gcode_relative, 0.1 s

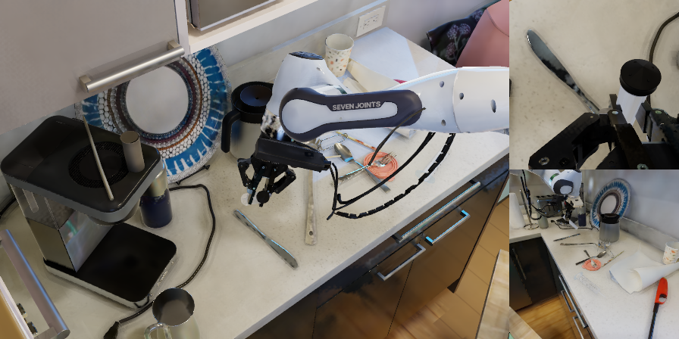R 697 79 129, 11 41 -91, 85 44 30, 21. Camera 319 825 1100, 31 -61 -72, -89 -46 0

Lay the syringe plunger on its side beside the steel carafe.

G91 G1 X3.5 Y-7.7 Z-2.5 A-2.8 B-1.8 C2.3 S0.0
